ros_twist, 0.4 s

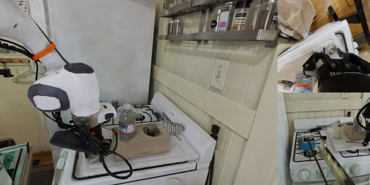R 342 -77 78, 11 13 -99, -75 66 1, 53. Camera 258 -543 492, 45 83 -32, 89 -46 6

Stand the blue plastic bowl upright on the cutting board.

twist: {linear: {x: 0.019, y: 0.173, z: 0.069}, angular: {x: 0.01, y: 0.00, z: 0.10}}
gripper: {position: 0.053}
